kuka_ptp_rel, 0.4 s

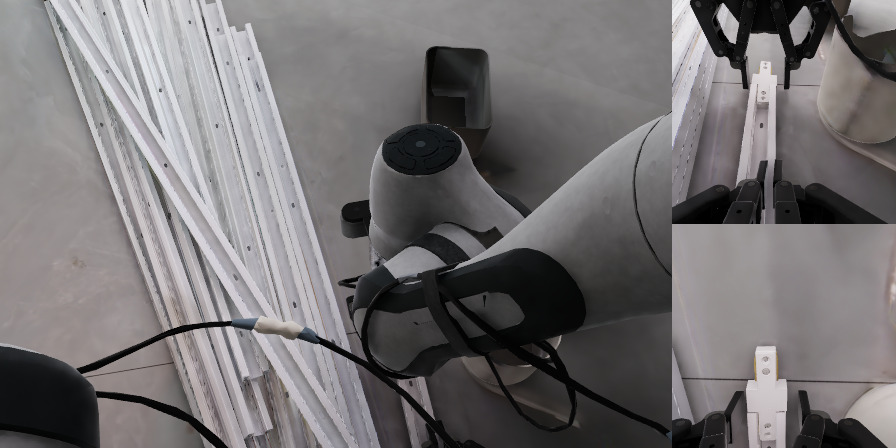R joints 14 16 24 -144 -4 149 27, 317 -104 19, -16 -4 -99, 25 -97 0, 49. L joints -84 37 -5 -113 63 117 -150, 192 -145 22, 76 16 -63, 23 -97 3, 9. Camera 47 -35 883, 43 2 -90, 6 -100 0

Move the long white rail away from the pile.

R: PTP_REL {A1 0.28, A2 -0.61, A3 0.20, A4 -0.62, A5 0.42, A6 -0.02, A7 -0.05}
R: GRIP(48.1)
L: PTP_REL {A1 -0.13, A2 -1.25, A3 0.06, A4 -1.69, A5 0.93, A6 1.48, A7 -1.29}
L: GRIP(0.0)
